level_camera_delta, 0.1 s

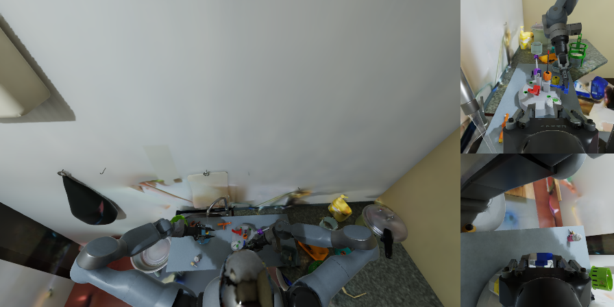R 79 1188 326, -72 67 -17, -69 -71 13, 42. L -110 1092 396, 86 50 9, 10 1 -99, 34. Camera 1313, 0 72 70, 100 1 0

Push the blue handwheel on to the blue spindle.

R501500508500500500486 L500500500500500500500
